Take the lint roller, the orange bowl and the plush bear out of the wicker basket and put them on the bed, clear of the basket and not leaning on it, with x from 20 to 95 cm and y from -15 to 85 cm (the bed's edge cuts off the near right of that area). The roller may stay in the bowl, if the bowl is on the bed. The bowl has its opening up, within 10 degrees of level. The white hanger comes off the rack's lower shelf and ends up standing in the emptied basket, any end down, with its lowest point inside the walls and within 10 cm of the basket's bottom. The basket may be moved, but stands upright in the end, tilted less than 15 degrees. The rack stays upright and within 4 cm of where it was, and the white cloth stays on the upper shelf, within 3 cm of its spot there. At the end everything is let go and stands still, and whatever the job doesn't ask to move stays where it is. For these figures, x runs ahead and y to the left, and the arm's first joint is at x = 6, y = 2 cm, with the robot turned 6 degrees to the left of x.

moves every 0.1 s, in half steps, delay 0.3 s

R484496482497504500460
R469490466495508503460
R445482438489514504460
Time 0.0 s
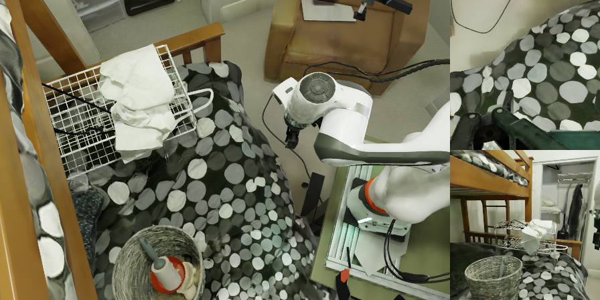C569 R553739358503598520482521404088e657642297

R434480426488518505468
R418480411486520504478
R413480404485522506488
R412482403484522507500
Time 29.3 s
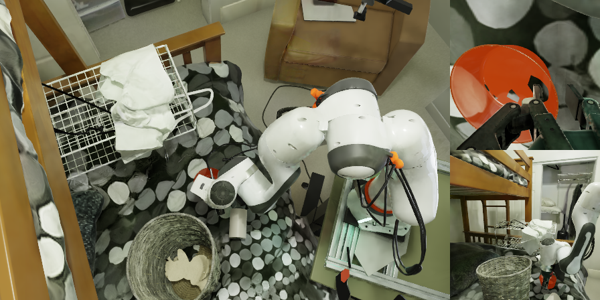C569 R492813323490597521528523407032e569661322

R495382491497488495500
R492376488497484495500
R491374477497480495500
R489376470495478493500
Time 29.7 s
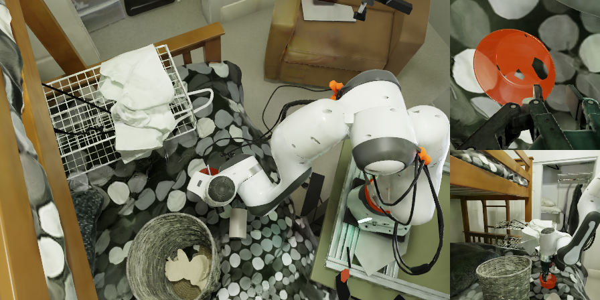C569 R491798321489597520532523408032e578653321

R489382454494476492500
R487386444494472492500
R486400423494468492500
R486410410494466492500
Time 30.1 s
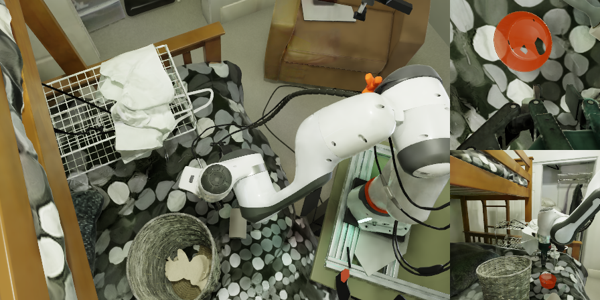C569 R488769316490598517547520414032e595643316

R479438391492460491500
R473458383492456491500
R465494377492454488500
R461516379492452488500
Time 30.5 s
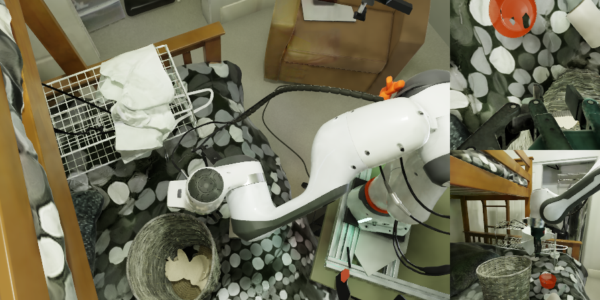C569 R485748299491599511568514428032e600641312

R461528394493456489500
R465530405495462493500
R474522428497472495500
R481518445498478496500
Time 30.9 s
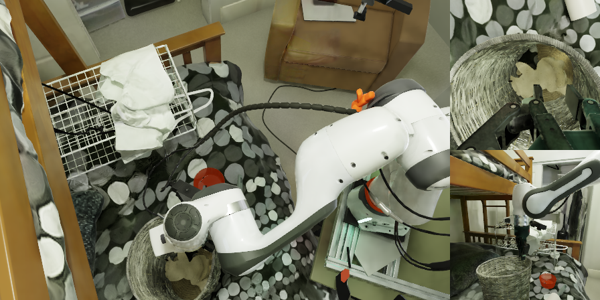C569 R480747277496600504588506453032e591644311

R490506478500490497500
R495500493
hold
hold
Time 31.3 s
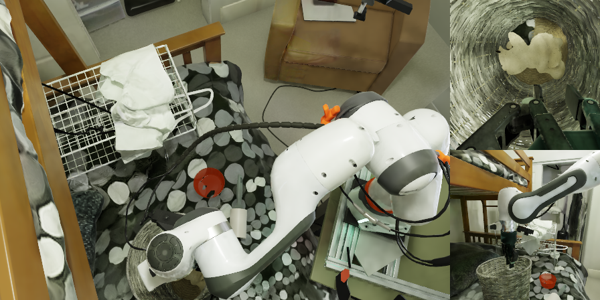C569 R474752261499600500597501474032e579652310

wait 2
R496524499501500493510
R488548498499498486510
R484588497499498476508
R487606500499498470500
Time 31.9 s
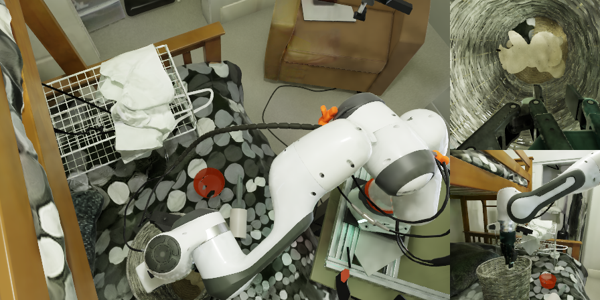C569 R474752260500600500597500474032e578652310

R507618495500498469500
R518622491499498470500
R536620491499498473500
R542614491499498476500
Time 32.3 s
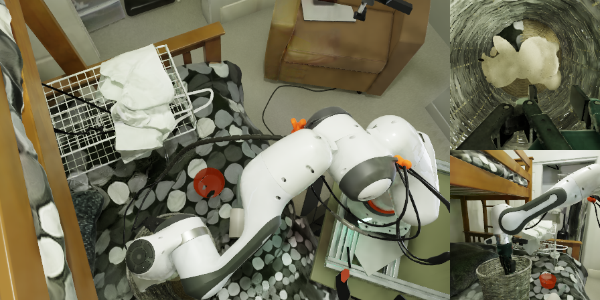C569 R473771260519598499595482475042e564667310

R540590492499498483500
R533570491499500489500
R521548494
R515540497
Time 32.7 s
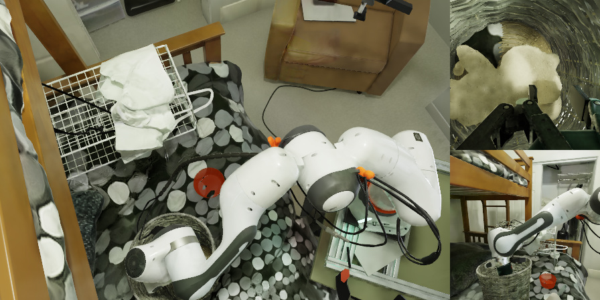C569 R482796259537593500590464477042e554682308

R503528500499498507500
R496522502501494511500
R496510502501496508500
hold
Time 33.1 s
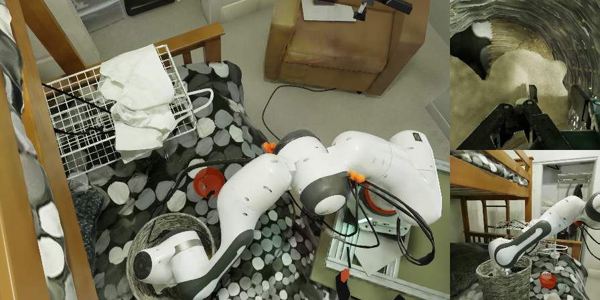C569 R486806258540592499589461477042e552687307

hold
hold
hold
hold
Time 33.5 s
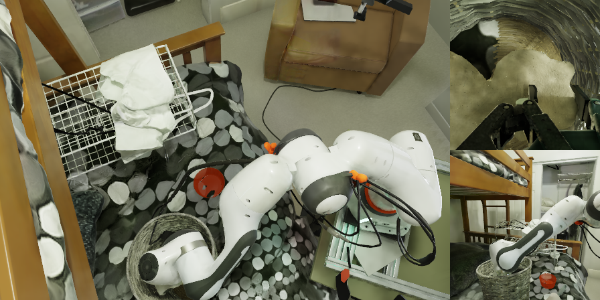C569 R485808258536593501591465479042e552686307

R500500500500500500460
R500500500500500500460
R500484500500500500460
R500468500500500500470
R497440500500500494475
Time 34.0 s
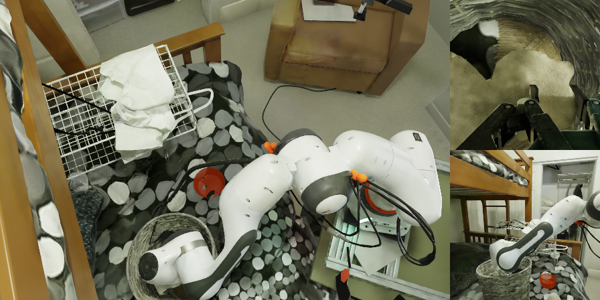C569 R485808258536593500591465478035e553685307

R497424500496500489477
R485398503494502479480
R478380508493504474480
R474368509498506480480
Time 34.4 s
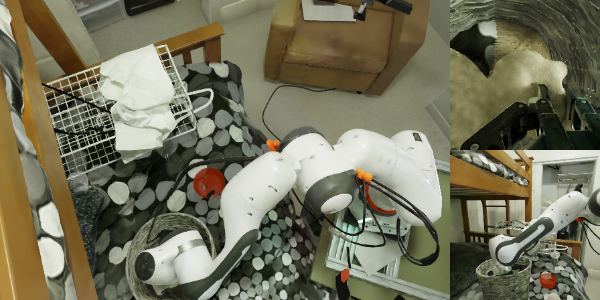C569 R485802258536593500591465478020e554683307

R474372509505506491490
R490378512514508514490
R497380519523508532490
R515398523528508544490
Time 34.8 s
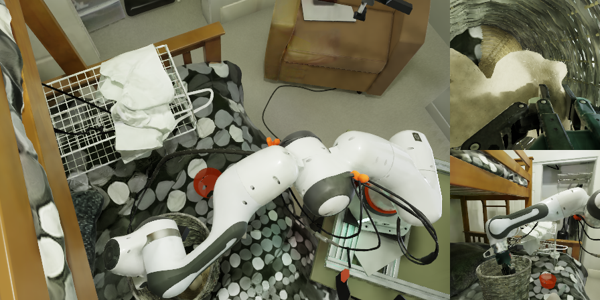C569 R481779260549587496584452477020e553685306

R523416516527508546490
R524442512527508546490
R527444515528508547490
R538442508530508546490
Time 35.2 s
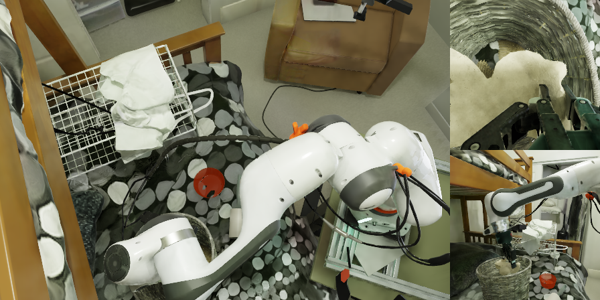C569 R479751263527596508591477466019e568663305

R547444506530510546490
R571454499531514541490
R589462491532516540490
R613486477528520529490
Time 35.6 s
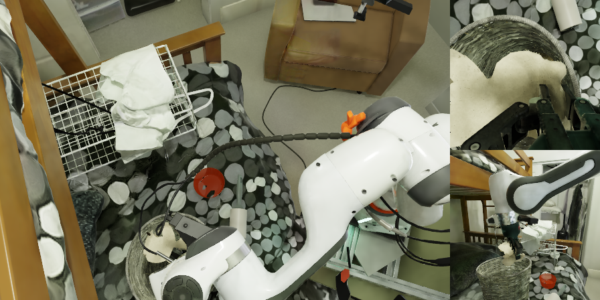C569 R484739264499597524591511460019e587647304

R624504473521522518490
R617538475514520509490
R607556475510518506490
R596584476507516504490
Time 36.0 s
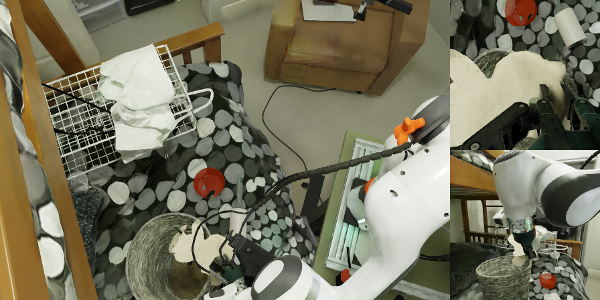C569 R506732261479585547577544454019e610638300

R585594477506514502490
R565610481505510504490
R553618484503508505490
R540624484502504507490
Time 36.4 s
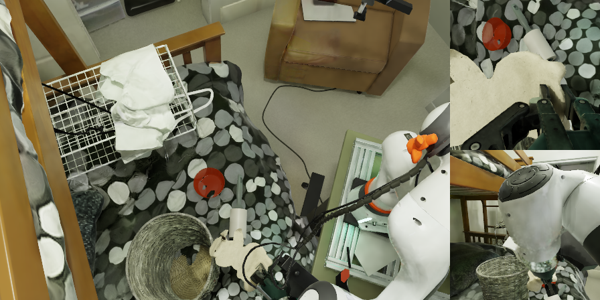C569 R528745256483581556569550448019e613638298

R534626484503504505490
R523628482505502507490
R517628480503502505490
R505618478503500505490
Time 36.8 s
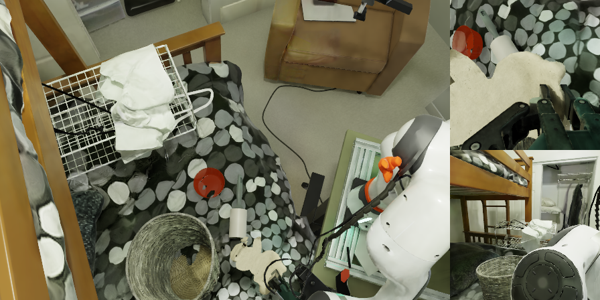C569 R540770253484580558565553446018e601642294

R501606480
R495578481
R496560483502500504490
R492524491
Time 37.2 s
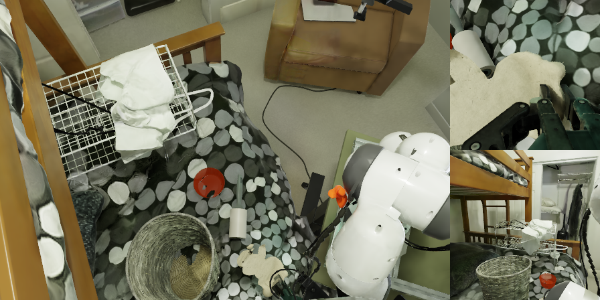C569 R544796250483578561563556446018e583654286

R497506495
R497494497
R497496500
hold
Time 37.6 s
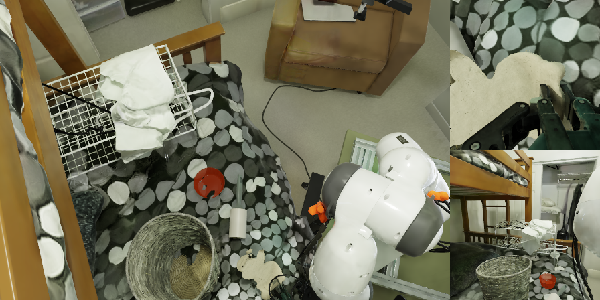C569 R544807247482577561563557447018e576662281

hold
hold
R498504499
R498510499
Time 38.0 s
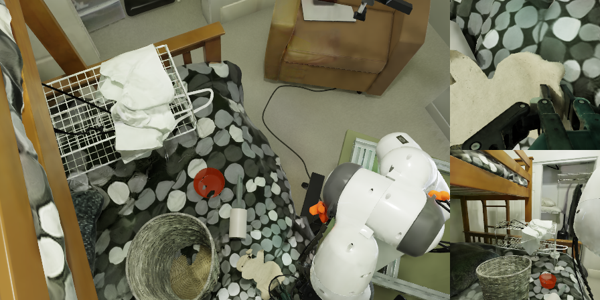C569 R544806247482577561562557447018e576662281

R501516498
R498516499
R498514499
R497514497
R500516497
R498518499
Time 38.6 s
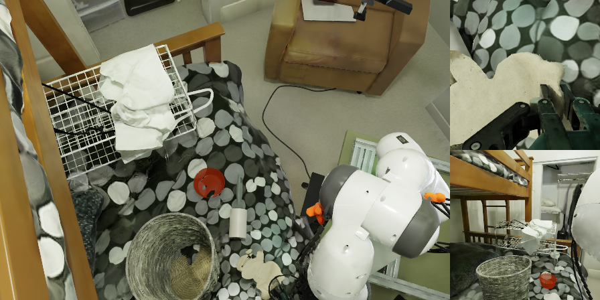C569 R544808247482577562562557447017e575663280

R498516499
R498516499
R498516499
R498518499
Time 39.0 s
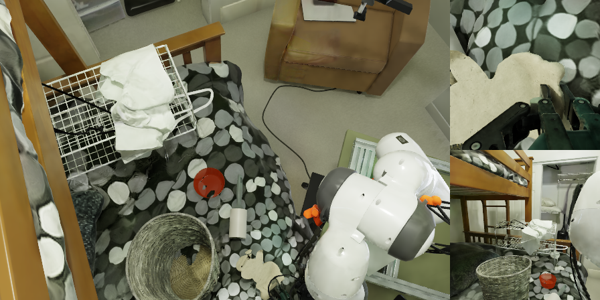C569 R544811247482577562562557447017e573665279

R500500500
hold
hold
hold
